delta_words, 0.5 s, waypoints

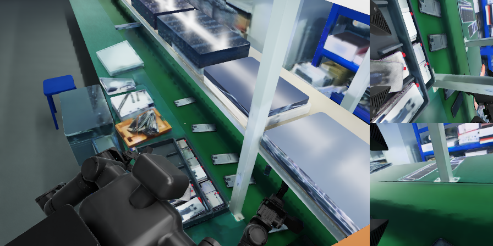R 437 1015 684, 46 40 79, -40 89 -22, 108. L -63 1023 751, 84 54 -3, -5 2 -100, 84. Camera 1145, 0 66 75, 100 0 0

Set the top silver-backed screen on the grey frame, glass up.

L left 5 down 31 near 34 tipnear 1 cw 4 tipleft 2 open 1
